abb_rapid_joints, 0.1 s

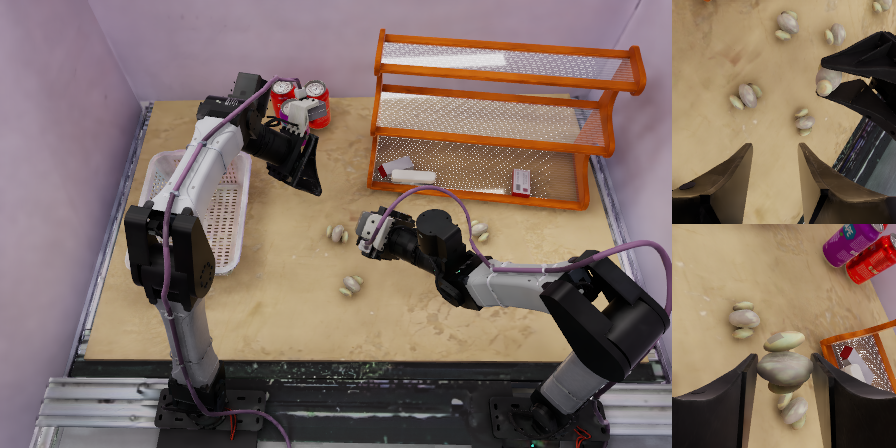R joints 42 95 40 39 -11 -38, 334 14 123, 57 78 -28, 76 -36 55, 42. L joints -11 112 106 -64 42 21, 385 125 189, 11 -70 -70, -67 -58 47, 37. Camera -158 29 963, 51 5 -86, 3 -100 -4
T_ROB_R: MoveAbsJ [41.7,94.9,39.8,39.4,-11.2,-38.1], vmax, fine, tool0;
T_ROB_R: g_MoveTo 42.3;
T_ROB_L: MoveAbsJ [-10.8,112.2,106.4,-64.1,41.9,20.8], vmax, fine, tool0;
T_ROB_L: g_MoveTo 36.7;

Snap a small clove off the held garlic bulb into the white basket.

T_ROB_R: MoveAbsJ [41.8,94.3,39.9,48.3,-8.1,-36.0], vmax, fine, tool0;
T_ROB_R: g_MoveTo 0.0;
T_ROB_L: MoveAbsJ [-17.5,113.2,104.4,-58.7,52.7,21.4], vmax, fine, tool0;
T_ROB_L: g_MoveTo 36.0;
